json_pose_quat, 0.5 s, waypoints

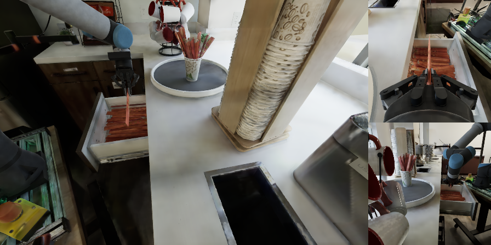R 456 118 19, -29 -59 -76, -90 44 0, 8. Camera 271 -527 403, 47 56 -68, 78 -63 2
{"arm": {"position": [0.456, 0.118, 0.019], "rotation": [0.297, 0.494, -0.796, 0.185], "gripper": 0.008}}

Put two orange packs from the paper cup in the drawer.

{"arm": {"position": [0.412, 0.136, -0.085], "rotation": [0.297, 0.493, -0.797, 0.184], "gripper": 0.000}}
